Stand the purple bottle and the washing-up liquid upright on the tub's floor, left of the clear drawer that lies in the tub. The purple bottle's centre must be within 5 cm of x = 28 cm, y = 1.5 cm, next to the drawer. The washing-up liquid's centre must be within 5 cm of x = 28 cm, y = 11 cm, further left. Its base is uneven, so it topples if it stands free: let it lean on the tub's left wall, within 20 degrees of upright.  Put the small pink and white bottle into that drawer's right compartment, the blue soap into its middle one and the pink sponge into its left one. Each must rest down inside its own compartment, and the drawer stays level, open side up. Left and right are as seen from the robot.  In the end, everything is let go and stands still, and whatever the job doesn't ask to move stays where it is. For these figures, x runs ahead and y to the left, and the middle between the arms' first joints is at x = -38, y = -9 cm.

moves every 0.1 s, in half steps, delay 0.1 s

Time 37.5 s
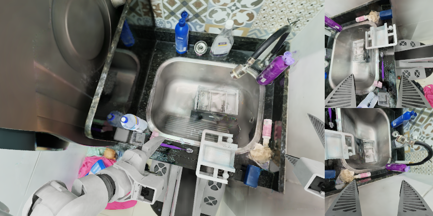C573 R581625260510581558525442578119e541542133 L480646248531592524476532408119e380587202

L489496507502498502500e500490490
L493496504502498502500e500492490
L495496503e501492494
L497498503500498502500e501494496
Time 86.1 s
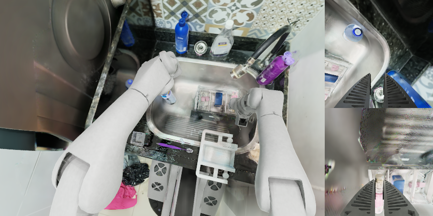C573 R573734311504598520402500518021e567609226 L496682352514585552455459580035e466575234

hold
R498522500e500516502
R500566502502498498490e505550505
R500580502e505560505
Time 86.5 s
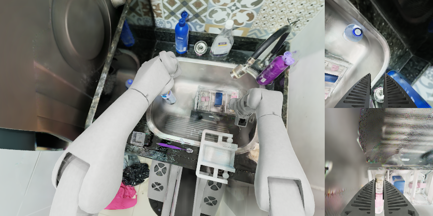C573 R573737311504598520402501518021e567610226 L496682352514585552455459580035e466575234

R500550500e503538503
R500516502
R498502502
hold
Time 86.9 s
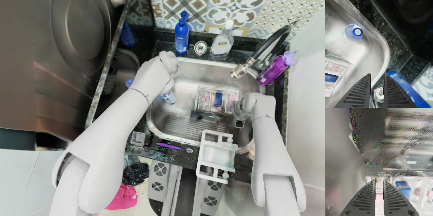C573 R573745311505598521402501518021e568617226 L496682352514585552455459580035e466575234

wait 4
R498500500500498500514
R498500500500498500508
R500500500500500498508
Re484494504
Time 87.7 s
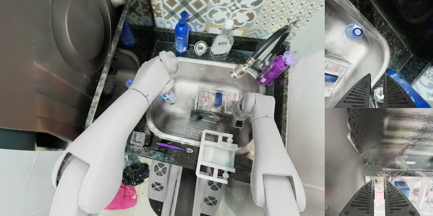C573 R573745311505598521401501517028e567617226 L496682352514585552455459580035e466575234

R500488500e480484503
R491478498
R498468500
R501470504
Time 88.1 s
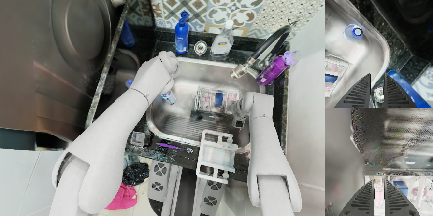C573 R573743311505598520401502517028e565615227 L496682352514585552455459580035e466575234

R503470503
R502468502
R502466502
R505472503
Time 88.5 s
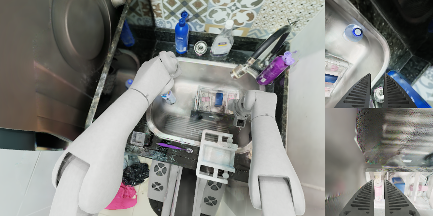C573 R572738311505598520401502517028e564610226 L496682352514585552455459580035e466575234

R505480503502500500540
R502486502500500500540
R503488505502500500534
R505494503502500500514
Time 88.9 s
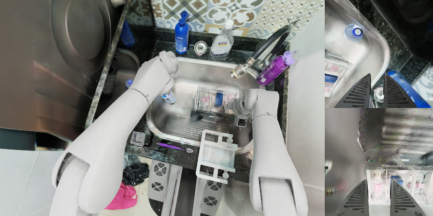C573 R572735311505598520401501517067e563608226 L496682352514585552455459580035e466575234

R507496503500500500507
R503494505
R507498503
R508500500
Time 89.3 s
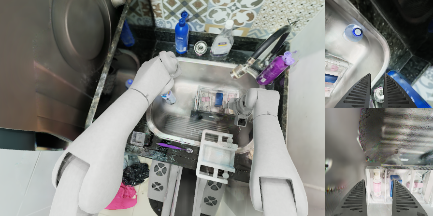C573 R572734311504598521401501516077e563608226 L496682352514585552455459580035e466575234

hold
hold
hold
hold
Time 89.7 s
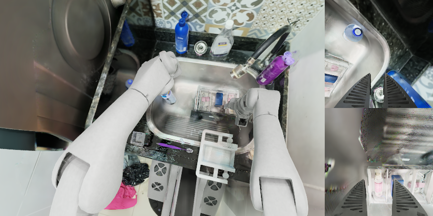C573 R573734311505598520401501516077e563608226 L496682352514585552455459580035e466575234

R503486505502502500500e495484497
R511448520508502498500e490458492
R519394539515502494500e484424483
R529342555521502493500e477394472
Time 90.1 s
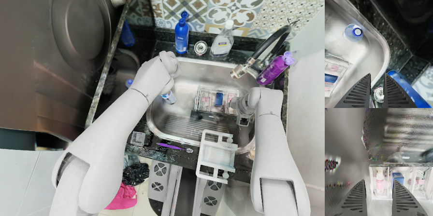C573 R574728313506597523402502518077e562603225 L496682352514585552455459580035e466575234

R538302557527504492500e470378458
R540278548531504491500e464366441
R539264538533506490500e460366425
R538264522531506491500e459378417
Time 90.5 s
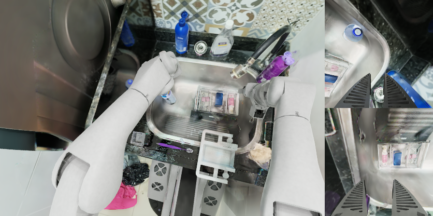C573 R582692321512592538402504522077e557580216 L496682352514585552455459580035e466575234

R536280504529506491500e460394413
R527312494527506494500e462412414
R522354489521504495500e469434427
R512406491514502497500e479462453
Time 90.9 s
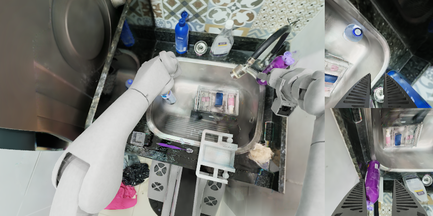C573 R588654321518583553404504527077e550562201 L496682352514585552455459580035e466575234

R505456497508500498500e489482478
R500486502
R500494502
R498496502
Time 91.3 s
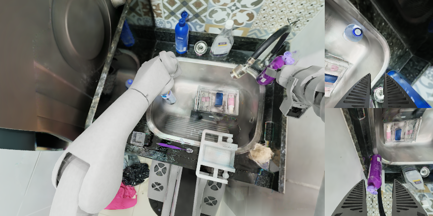C573 R590645320519580557404503528077e548557196 L496682352514585552455459580035e466575234

R498496502
hold
hold
hold
hold
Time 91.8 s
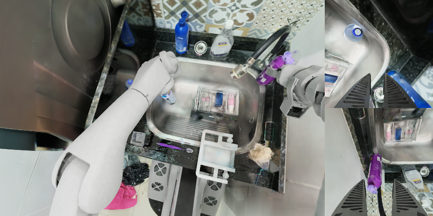C573 R590645320519580557404503528077e548558197 L496682352514585552455459580035e466575234

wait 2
R506510509e508504506
R523534528504496499500e531512518
R540564550508492498500e556524530
R551584562510490500500e576534538
R547590563513490501500e581542539
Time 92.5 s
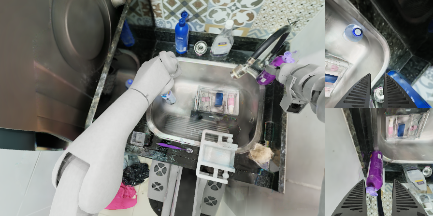C573 R594652328517577561403504523077e554560200 L496682352514585552455459580035e466575234

R536580551511492504500e571540531
R526556531507496503500e550530519
R515528511e525514509
R507508503
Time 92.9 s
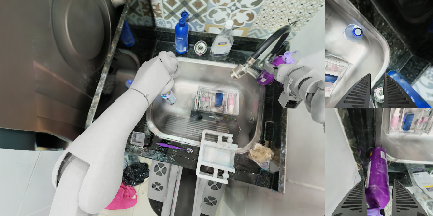C573 R599664337513573567402502517077e565566205 L496682352514585552455459580035e466575234

R504502499
R504504499
R504504499
R504504499
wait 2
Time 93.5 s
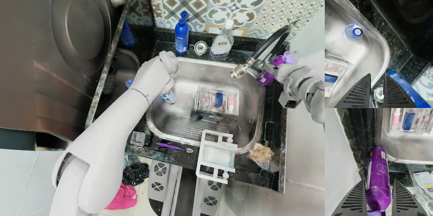C573 R600665337513573567402502518077e566567205 L496682352514585552455459580035e466575234

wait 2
R500500500500500502460
R500500500500500502460
R500500500500500500460
R500500500500500500460
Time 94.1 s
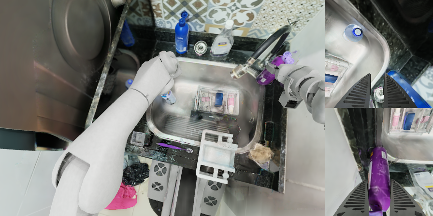C573 R600665337513573567402501518062e567567205 L496682352514585552455459580035e466575234

R500500500500500500460
R500500500500500500460
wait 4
R498498498e497496497
R495494497503498497490e492490492
R490488492507494496490e484480485
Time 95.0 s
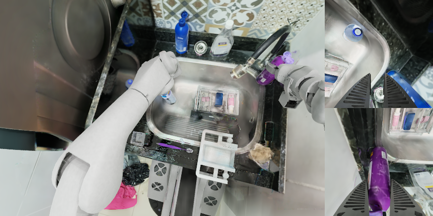C573 R600665337513573567402501518062e566566205 L496682352514585552455459580035e466575234

R485480487509492494490e478472476
R483472481512490491490e472466469
R478464476514490491490e467462462
R476462467516488488490e462460459
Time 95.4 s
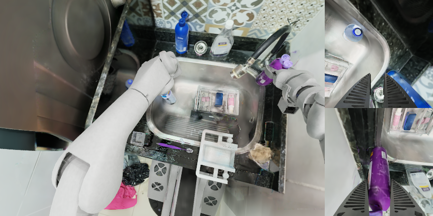C573 R597663333512568572401505513062e562561201 L496682352514585552455459580035e466575234

R472460459516486488490e461460454
R472460451516486488490e460462452
R471460447516486488490e460466452
R471462445514486489490e463470453
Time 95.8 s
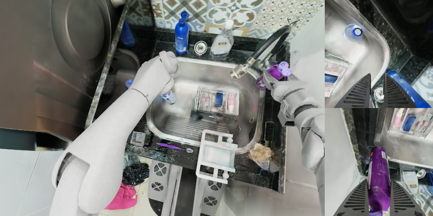C573 R591657324510560579401511504062e555554192 L496682352514585552455459580035e466575234

R473466447512488489490e465474457
R477470452510490490490e471480462
R481476463508492492490e477486470
R487482478505496497490e485490481
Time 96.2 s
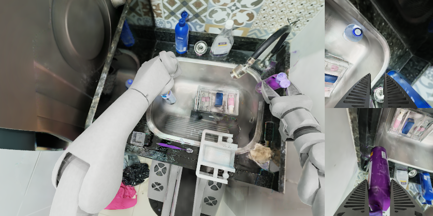C573 R586653314508554584402518498062e549550185 L496682352514585552455459580035e466575234

R494488491e494496491
R498490500
R498490502
R498492502
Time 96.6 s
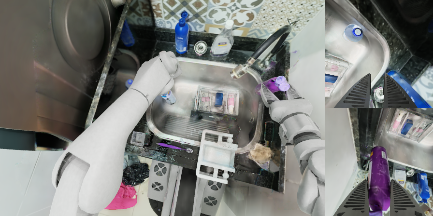C573 R585652311507553584402518497062e547549184 L496682352514585552455459580035e466575234

R500492502
R500494502
R500494502
R500496502
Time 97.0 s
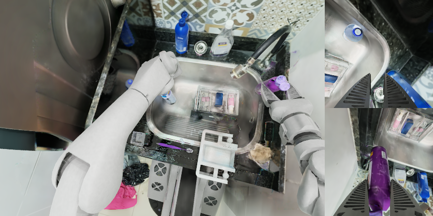C573 R585651311507553585402519497062e547549183 L496682352514585552455459580035e466575234

hold
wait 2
R492504508500496500490e501504506
R469518526498488500490e507512523
R437540547494478501490e514524544
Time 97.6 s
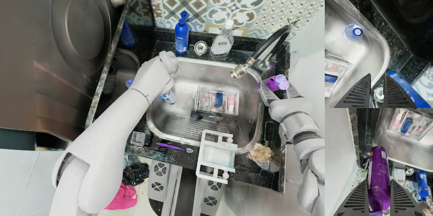C573 R583651313505552585402518495062e548550185 L496682352514585552455459580035e466575234

R408564564490468502490e521538563
R381588570486462503490e527554580
R361610567484456504490e529570590
R349622557483452506490e532584595
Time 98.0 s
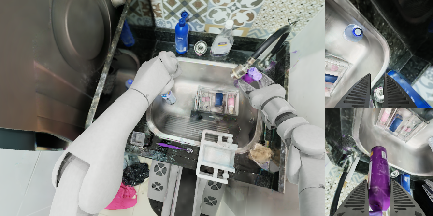C573 R563662326485557581406517471062e551558197 L496682352514585552455459580035e466575234

R345634541483450508490e534598595
R347640523483450508490e533610589
R355640502483452508490e530616579
R370634487483456508490e525618566
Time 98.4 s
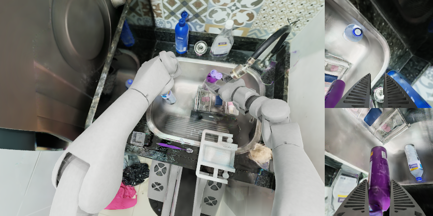C573 R532685334457563565421509439062e557576213 L496682352514585552455459580035e466575234

R389626474485460506490e523616554
R408612468487466505490e520606541
R429592467489474505490e515592529
R450572470491480504490e510570518
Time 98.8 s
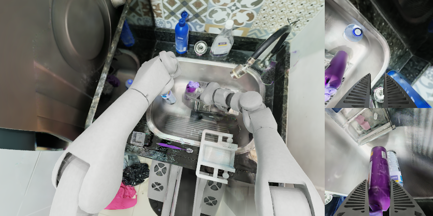C573 R510706330439565545441500420062e561596223 L496682352514585552455459580035e466575234

R472548478495488503490e507546511
R493526487e503520503
R503512495
R504504499
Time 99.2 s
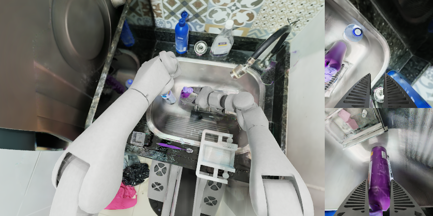C573 R505713327435565539447497415062e562604225 L496682352514585552455459580035e466575234

R502504498
R503504497
R503506497
R503504497
R502504498
hold
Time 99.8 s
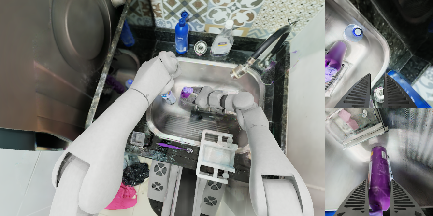C573 R505714327435565539447497415062e562605226 L496682352514585552455459580035e466575234

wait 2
R502508502499498496490e498508502
R503526505498492490490e495528505
R499540506496486484490e494546510
R492538500495488487490e494544508
R491520498497494495490e495522503
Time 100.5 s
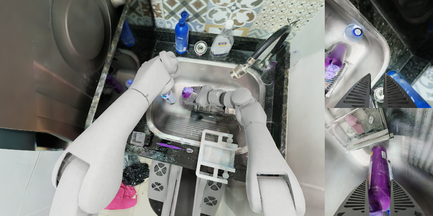C573 R506719328438571534452499413062e562609226 L496682352514585552455459580035e466575234

R494506499
R494500499
R494500499
R496500501
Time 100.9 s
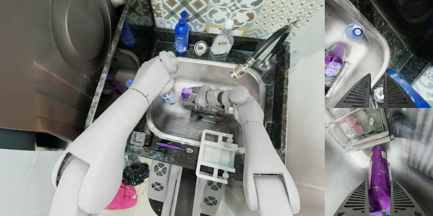C573 R505720328439572532453499412062e561612227 L496682352514585552455459580035e466575234

hold
hold
R498500498500500500514
R500500498500500500507
R500500500500500500506
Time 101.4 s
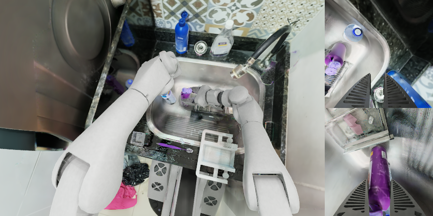C573 R505720327438572532453499412064e561612227 L496682352514585552455459580035e466575234

hold
R500498502502500500511
R502500500500500500511
R500498500500500500507
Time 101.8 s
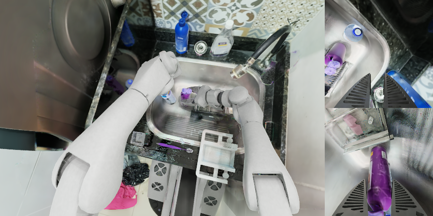C573 R505720327438572532453499412074e561612227 L496682352514585552455459580035e466575234

hold
R509492494
R515480493
R515472493
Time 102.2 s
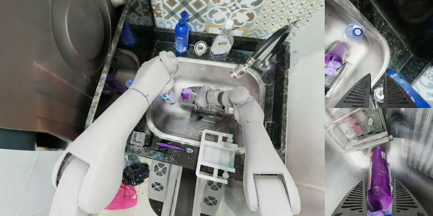C573 R506720327439572532453499412077e561610227 L496682352514585552455459580035e466575234

R513474493
R513474493
R515474493
R515472493
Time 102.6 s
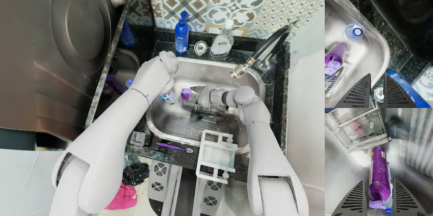C573 R509715325439572532453499412077e561605226 L496682352514585552455459580035e466575234

R513474493
R507482496
R502492498
hold
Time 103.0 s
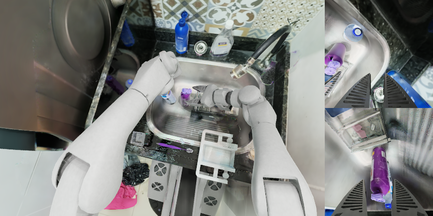C573 R511711324439572532453499412077e562601225 L496682352514585552455459580035e466575234

hold
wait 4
R510492498498504500500e499488496
R534470488493512497500e497456486
R562440476485522497500e494418473
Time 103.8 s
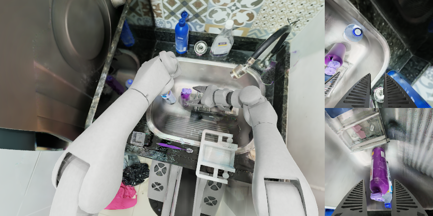C573 R513710323439573532452498413077e561598224 L496682352514585552455459580035e466575234

R583412460481532498500e488388456
R591396440479536499500e484374438
R585392425480538501500e481372424
R570398420482536502500e480388421
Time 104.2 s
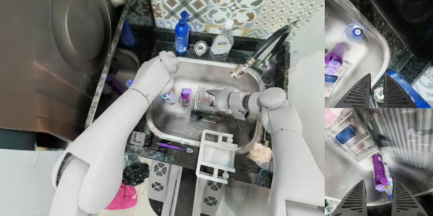C573 R527695313446577533434487426077e559579215 L496682352514585552455459580035e466575234

R549418429486530503500e482412428
R529444454493520504500e487446452
R512474481497508503500e493478479
R505492495
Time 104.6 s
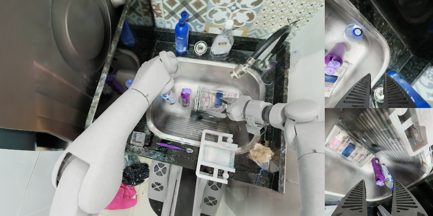C573 R536682301450579536424479439077e557564204 L496682352514585552455459580035e466575234

hold
hold
hold
R502500502
hold
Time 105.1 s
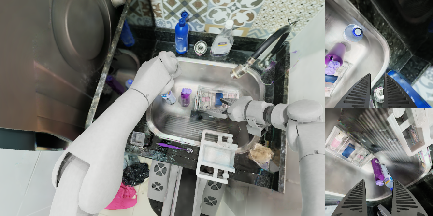C573 R536681301450579535423479439077e557563203 L496682352514585552455459580035e466575234

hold
hold
hold
hold
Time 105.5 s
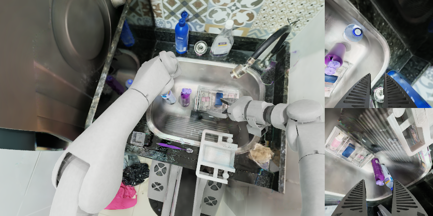C573 R536681301450579535423479440077e556563203 L496682352514585552455459580035e466575234

hold
hold
hold
hold
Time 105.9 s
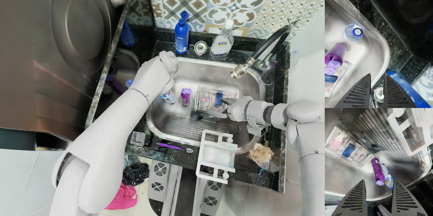C573 R536681301450579535423479440077e556563203 L496682352514585552455459580035e466575234

hold
hold
hold
hold
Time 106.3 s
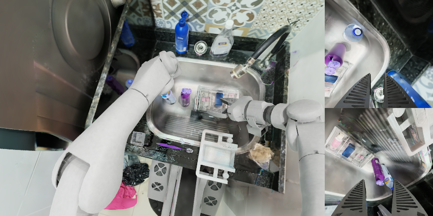C573 R536681301450579535423479440077e556563203 L496682352514585552455459580035e466575234

done
